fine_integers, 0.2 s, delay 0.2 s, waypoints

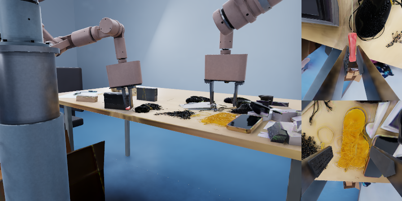R 549 -387 69, 6 1 -100, 6 -100 0, 80. L 385 -33 37, 2 -16 -99, 40 -91 15, 15. Camera -251 -643 216, 78 60 -18, 61 -79 0
54878,-38650,6936,-31348,-900,-882,7959,38538,-3314,3696,29214,6073,-165,1538

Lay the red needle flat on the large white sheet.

54883,-38651,6950,-31316,-945,-925,8070,39313,-1796,11776,29143,6075,-137,1153
